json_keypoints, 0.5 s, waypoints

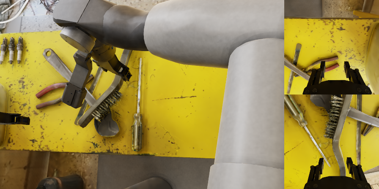R 348 40 109, -7 10 -99, 44 90 6, 51. L 217 303 116, 1 0 -100, 0 100 0, 41. Camera 156 -206 843, 18 23 -96, 4 -97 -22
{"right": {"points": [356.4, 27.8, 228.4, 332.3, 8.3, 107.1, 363.7, 72.1, 111.5]}, "left": {"points": [216.1, 303.8, 236.3, 216.7, 334.0, 116.2, 216.8, 272.5, 116.5]}}

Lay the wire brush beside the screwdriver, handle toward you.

{"right": {"points": [355.4, 33.5, 225.1, 329.9, 13.8, 104.3, 359.7, 77.2, 108.0]}, "left": {"points": [215.5, 303.5, 236.3, 217.0, 335.6, 116.4, 217.3, 272.2, 116.3]}}
